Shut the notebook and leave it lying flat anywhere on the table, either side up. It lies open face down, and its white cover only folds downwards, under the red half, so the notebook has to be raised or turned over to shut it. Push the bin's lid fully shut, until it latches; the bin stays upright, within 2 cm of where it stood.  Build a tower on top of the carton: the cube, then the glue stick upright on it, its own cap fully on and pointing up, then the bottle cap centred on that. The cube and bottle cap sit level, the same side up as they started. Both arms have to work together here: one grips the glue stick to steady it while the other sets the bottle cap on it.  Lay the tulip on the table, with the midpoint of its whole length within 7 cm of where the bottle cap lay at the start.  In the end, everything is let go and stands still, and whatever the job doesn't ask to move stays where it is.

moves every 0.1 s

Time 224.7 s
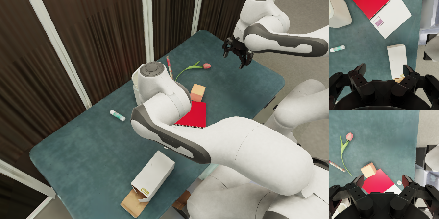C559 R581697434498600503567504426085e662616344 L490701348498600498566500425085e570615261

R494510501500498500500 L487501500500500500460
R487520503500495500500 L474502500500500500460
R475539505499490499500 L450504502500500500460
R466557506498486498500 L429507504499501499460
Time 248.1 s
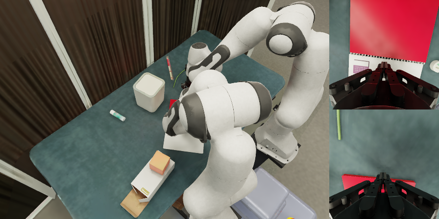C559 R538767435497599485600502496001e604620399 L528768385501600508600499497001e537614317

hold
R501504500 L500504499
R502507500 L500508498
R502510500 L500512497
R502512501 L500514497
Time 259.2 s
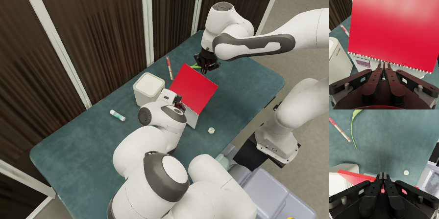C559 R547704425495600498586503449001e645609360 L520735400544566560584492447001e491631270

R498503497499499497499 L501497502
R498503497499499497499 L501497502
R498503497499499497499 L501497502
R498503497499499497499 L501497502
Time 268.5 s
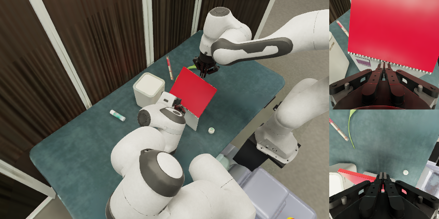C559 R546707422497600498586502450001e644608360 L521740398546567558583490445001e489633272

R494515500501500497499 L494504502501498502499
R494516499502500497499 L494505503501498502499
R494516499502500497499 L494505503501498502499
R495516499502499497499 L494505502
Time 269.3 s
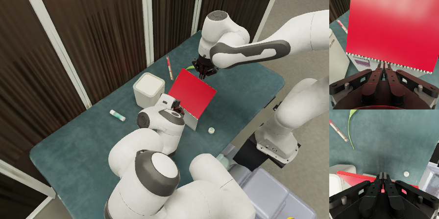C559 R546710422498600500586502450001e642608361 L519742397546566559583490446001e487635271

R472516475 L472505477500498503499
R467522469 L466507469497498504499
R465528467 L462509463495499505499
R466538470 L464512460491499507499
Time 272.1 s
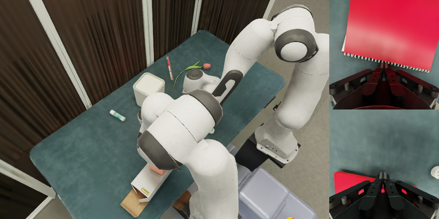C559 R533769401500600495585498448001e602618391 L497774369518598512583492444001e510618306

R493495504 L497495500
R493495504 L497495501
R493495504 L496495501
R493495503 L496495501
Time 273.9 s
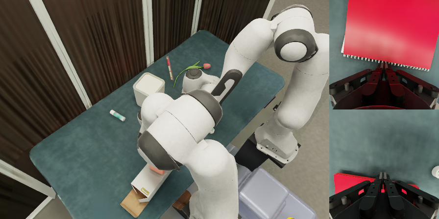C559 R532769402500600495585497447001e602618391 L498774369518598512582491444001e510618306

R499504504 L493495497
R501498507 L491491494
R504494511 L488487491
R506480511 L484473492500496502540
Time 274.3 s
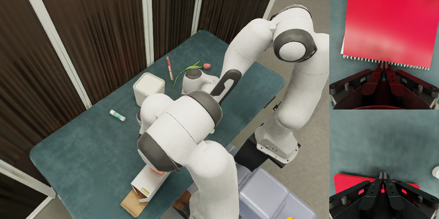C559 R532770402500600495585497447001e603618391 L498773368521597512582489444003e511618305

R509467510 L478459494500494504540
R528462494502498501540 L457457506496481508540
R548462477504497501540 L438461517492469511536
R549472478504497500540 L443471515492470511528
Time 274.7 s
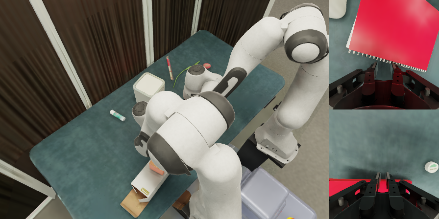C559 R534762399499600494584498446018e609614385 L492765372518598512589489456035e516615303

R565478471505497499536 L438477523492465509519
R553485485505497499527 L450483515494471507510
R564487480505498499518 L439484521492464507500
R566491479506498500510 L430484527490457506500
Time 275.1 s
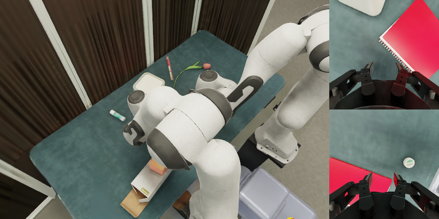C559 R546758389500600495584498446049e619610374 L480762378510599507598491485050e514617306

R570495476506498500500 L419483536489450506500
R557504486506497500500 L412481543488446505500
R543513497506497501500 L410481546489445504500
R528512508505499502500 L409481547489444502500
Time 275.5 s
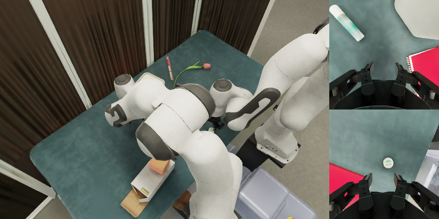C559 R559759381500600499586499448050e628608366 L462760389507600497594495534050e507623314

R519510511503500501500 L408481547489444501500
R514506511 L413484544490448499500
R511505510 L418486542492452499500e469552539
R511504511 L437496532496464499500e476544531
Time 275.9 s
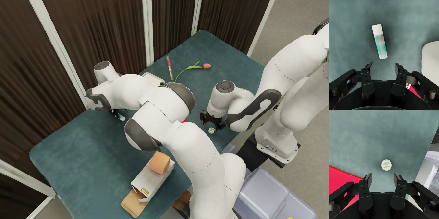C559 R560760381500600499586500448050e628608366 L443760400513598488568500573050e497636324

R511504510 L454504524499474500500
R510504510 L469499515501484501500
R508503508 L476490510502489502500
R504501505 L478479506502492503500
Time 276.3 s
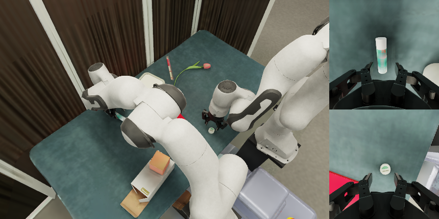C559 R563762383500600500585500447050e628608366 L439768404517598487558501581050e493645330

R501500503 L478471505503493504500
L479469503503494504500
L479469502503494504500
L483473500502495503500
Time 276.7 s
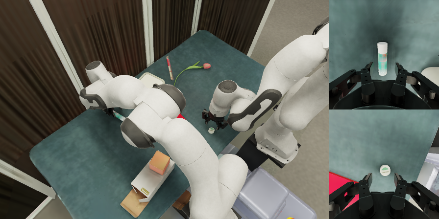C559 R563762383500600501585501448050e628608366 L435764405515598489555501583050e493646330

L490479498501497502500
L498488497
L502497498
L504504498
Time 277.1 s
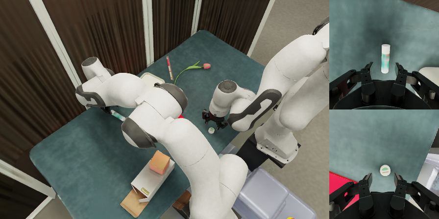C559 R563762383500600501586501448050e628608366 L432759405513599490554501584050e494643329

L504506498
L504505498
L501503500
hold
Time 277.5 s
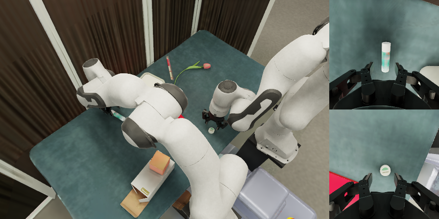C559 R563762383500600501586501448050e628608366 L434760404514598489554501584050e494643329

L498500502
L498500502
L499500502
hold
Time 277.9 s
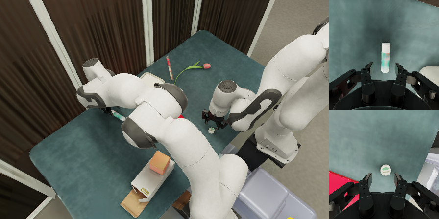C559 R563762384500600501586501448050e628608366 L433760405514599490554501584050e494643329

hold
hold
hold
R504506499 L502507500
R507513498 L503515500
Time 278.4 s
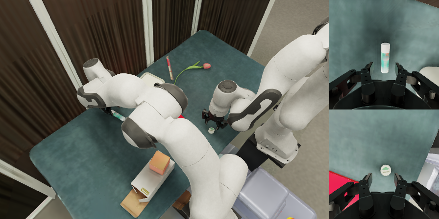C559 R563762384500600501586501448050e627608366 L434761405514599490554501584050e494644329

R507520498 L504522499
R506527497 L503527499
R505529495 L502528499
R503529493497503500500 L501528499
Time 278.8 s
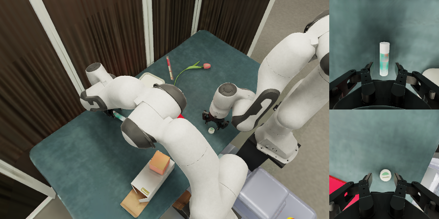C559 R564766385500600504587502451050e622609371 L436767404514599491554500584050e493645330

R502526491496504500500 L500524499
R500523491496505500500 L498520499
R497517492496505500500 L497514499
R496513492497504500500 L496510499
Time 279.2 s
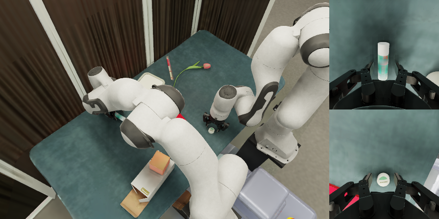C559 R566771385500600503587501450050e615611380 L437772404515598491554499584050e492647331

R495509491497503500500 L495507499
R496507491498503500500 L495505499
R496505492498503501460 L495505499499500501460
R497505492498503501460 L495505499499500501460
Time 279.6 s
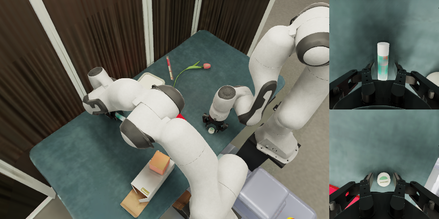C559 R565772385500600502587501450041e614612382 L437772404515598491554499584042e492647331

R497505493498503500460 L495505499499500501460
R498505493498503500464 L495505500499500501463
R498505493499502500472 L495504500499500501473
R499505494499502500472 L496503501499500501477
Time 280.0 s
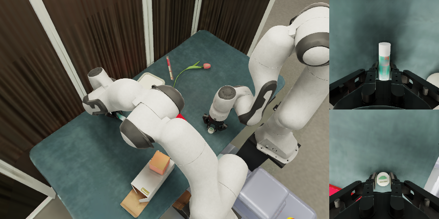C559 R565772385499600502586502449028e613612382 L436772404515598491553500585023e492647331

R499505494498501500472 L496494501499500501477
R499505494 L496486501499500501477
R499505494 L502472494502508504490
R499505494 L509460487505515507490
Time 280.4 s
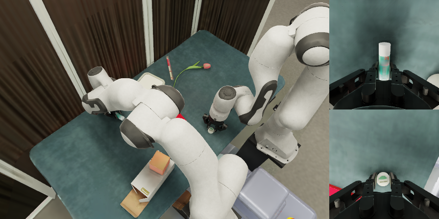C559 R565772385499600502586502448028e613612382 L435771404512599491555501583023e493645330

R499495494 L520454474510527511490
R499486494 L531452462513536513490
R500463495e554487432 L540454450516542514490
R506442501e589487411 L544457442517544513490
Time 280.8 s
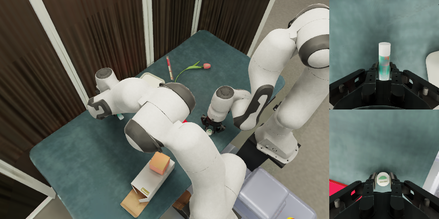C559 R562771382499600499584500446028e616611378 L438761401498600506579498561023e499632321

R504417501502497499490e622492396 L545460439518544511490
R504422500502497500490e616495406 L537469448513532508490
R495406491502496503490e628507407 L533472453512529507490
R497427491503496504490 L526478463509523506490
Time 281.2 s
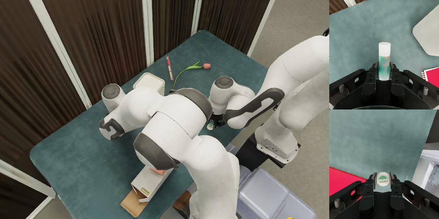C559 R560753381502600498584498446028e635608360 L447753389495597524595497532023e507620306

R485437483503497503490 L526479468510524505490
R491463487502498502490 L523482470509523505490
R477465476 L522482468510524504490e535481480
R483477480 L520484468509523504490e537482486
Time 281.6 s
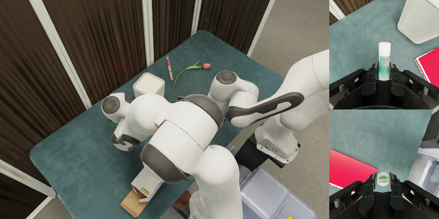C559 R554739377498600502586502448028e649611351 L452747384499593537599497511023e512616299

R469474470 L522483465510525503490
R478482477 L523484469509524503490
R466478469 L527482465511528502490
R477486479499501497490 L523485471509524502490
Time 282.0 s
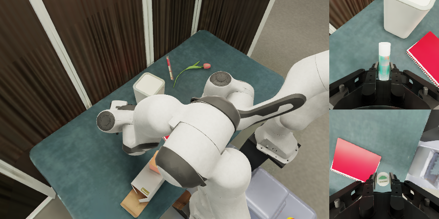C559 R544732368497600501585503448028e648611350 L457743377508587548599498488023e520612296

R466477474500500497490 L527481466512529499490
R457469469500501496490 L532477462516535497490
R448457463500501496490 L536473457519540494490
R443449458499501497490 L535470455521542492490
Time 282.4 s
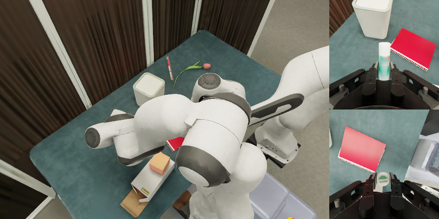C559 R531722358497600501585504448028e642610352 L465737366531578554589496455023e527610296

R444445460499500497490 L535468456521543489490
R448444463499500496490 L535467458521543486490
R459454471499500496490 L534467461520543482490
R468464477499500496490 L533468463520543479490
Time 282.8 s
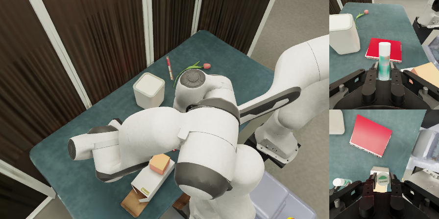C559 R516705348496600501585504448028e633609356 L476728352562564544561495421023e522611290

R482480486499500496490 L532471464518543476490
R494492492500500496490 L531472464516543474490e435530466
R501499496500500496490 L530477463513543473490e434536474
R505501498501500496490 L530482463511543472490
